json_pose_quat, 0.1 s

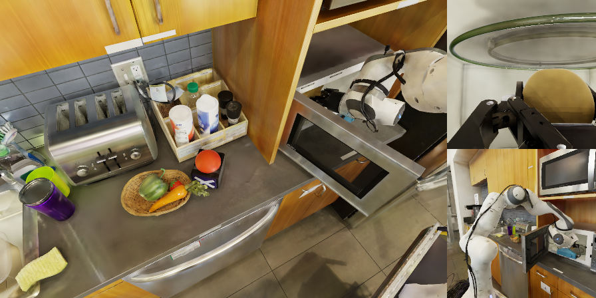R 703 -282 108, 91 -5 -41, 5 100 1, 61. Camera 337 463 769, 46 -38 -81, -64 -77 0
{"arm": {"position": [0.703, -0.282, 0.108], "rotation": [0.544, 0.024, 0.838, -0.013], "gripper": 0.061}}

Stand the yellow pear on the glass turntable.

{"arm": {"position": [0.715, -0.272, 0.093], "rotation": [0.545, 0.029, 0.838, -0.008], "gripper": 0.022}}
